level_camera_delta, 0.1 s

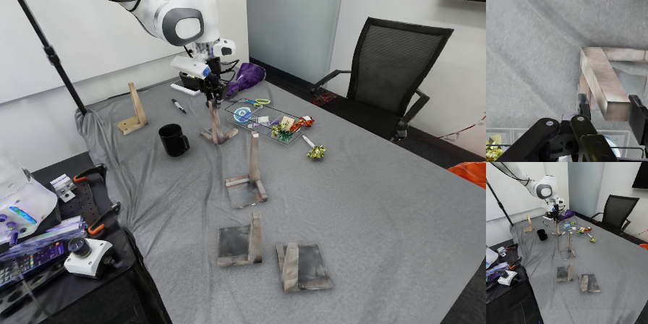R -128 432 782, -2 100 2, -76 -3 65, 37. Camera 611, -4 68 74, 100 6 0

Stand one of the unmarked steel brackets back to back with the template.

R497504497499500500519
